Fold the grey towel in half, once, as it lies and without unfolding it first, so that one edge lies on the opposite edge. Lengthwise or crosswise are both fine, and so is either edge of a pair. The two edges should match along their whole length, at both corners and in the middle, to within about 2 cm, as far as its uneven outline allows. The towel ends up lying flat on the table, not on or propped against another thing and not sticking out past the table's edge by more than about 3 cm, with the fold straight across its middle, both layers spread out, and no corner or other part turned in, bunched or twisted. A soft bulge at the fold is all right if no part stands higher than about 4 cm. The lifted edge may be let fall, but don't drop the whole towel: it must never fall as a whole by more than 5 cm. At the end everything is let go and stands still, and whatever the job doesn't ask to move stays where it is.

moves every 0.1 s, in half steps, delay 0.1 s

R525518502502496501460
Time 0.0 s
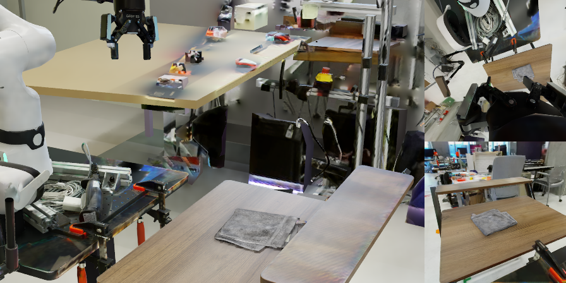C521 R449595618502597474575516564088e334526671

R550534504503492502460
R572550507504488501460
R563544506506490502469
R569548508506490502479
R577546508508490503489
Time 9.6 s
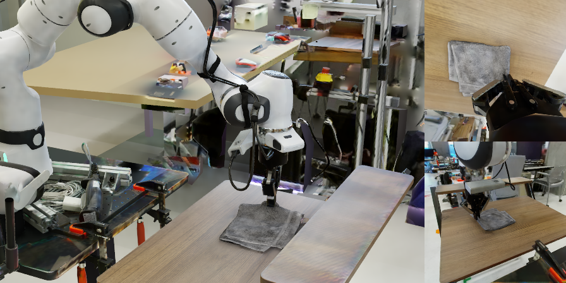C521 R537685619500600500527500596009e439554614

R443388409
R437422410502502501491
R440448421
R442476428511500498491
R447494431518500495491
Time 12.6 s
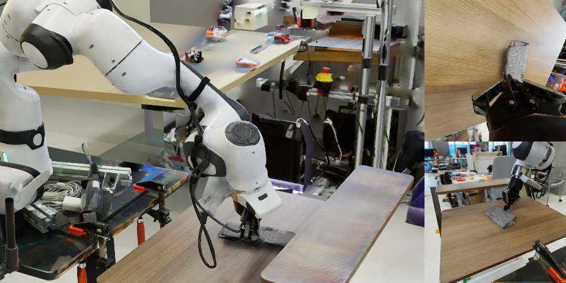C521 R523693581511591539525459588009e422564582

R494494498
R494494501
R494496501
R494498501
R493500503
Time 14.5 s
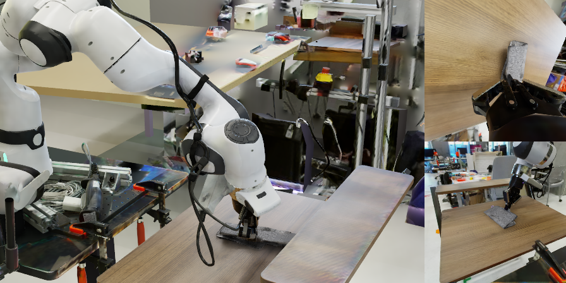C521 R522692581510591539525459588009e421563582

R502502501500500500521
R499502502500500500511
hold
hold
hold
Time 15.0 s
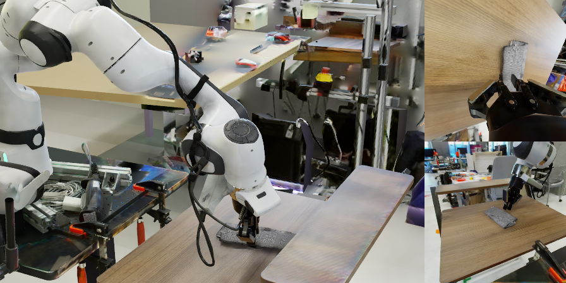C521 R522692581511591539525460588030e421563582

hold
hold
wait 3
R499472487
R495446475
R488402471493500503500
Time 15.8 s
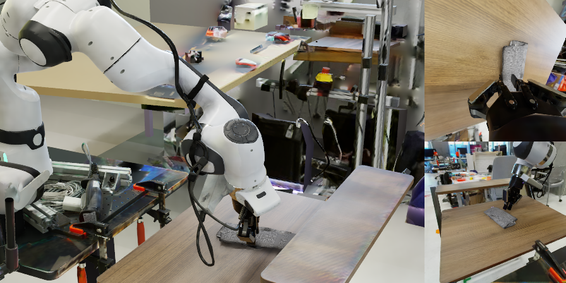C521 R523690580512592538525460588030e420560583

R477368473488498504500
R468348486483498508500
R462338503481500511500
R462382513488502511500
R466430515493502510500
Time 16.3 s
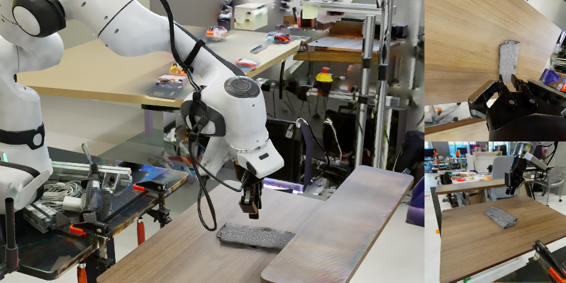C521 R522666575511595528524470592030e417548589

R472476513500502507500
R479502510503504507500
R486510507506504506500
R491506503504504505500
R496502499503504502500
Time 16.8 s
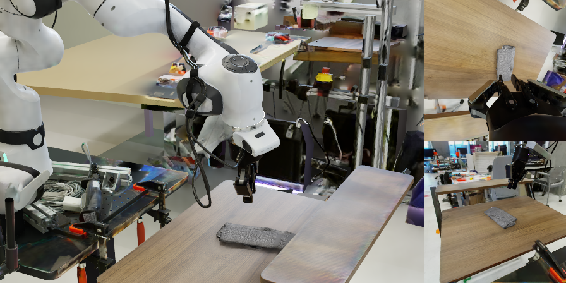C521 R519663577508596527525472593030e414541593

hold
R505500503
R505500503
R505502503
R504502501
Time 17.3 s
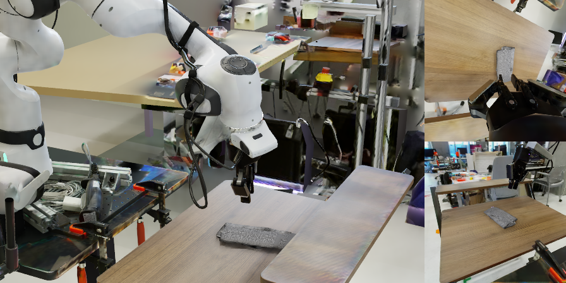C521 R518663577508596528527470592030e413542592

R502502497
R502502494
R502500494
R503500495
R505500496
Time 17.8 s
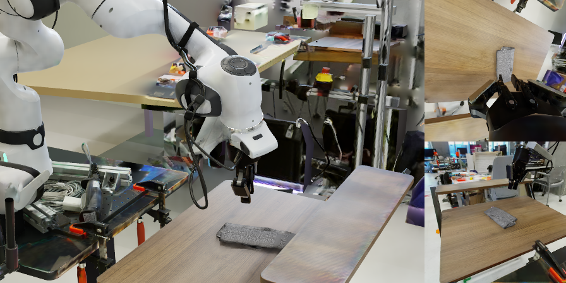C521 R518663577508596528526471592030e414542592

R504500498
hold
hold
hold
hold
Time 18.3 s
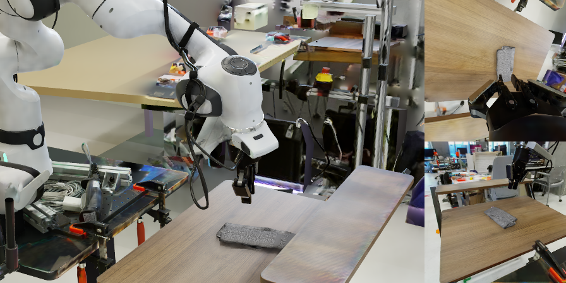C521 R519663577508596528526471592030e414542591

hold
hold
hold
hold
hold
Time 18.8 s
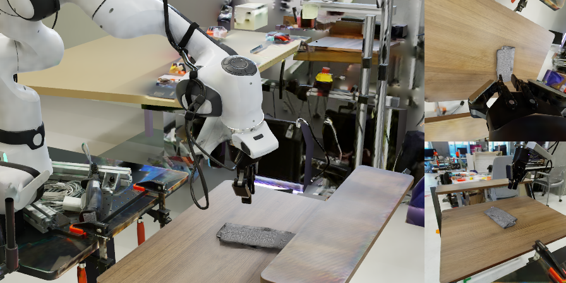C521 R519663577508596528526471592030e414542591

hold
hold
hold
hold
hold
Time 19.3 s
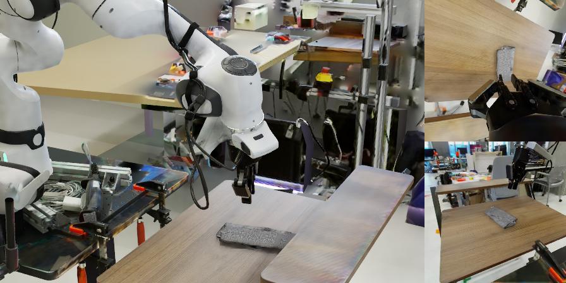C521 R519663577508596528526471592030e414542591

done
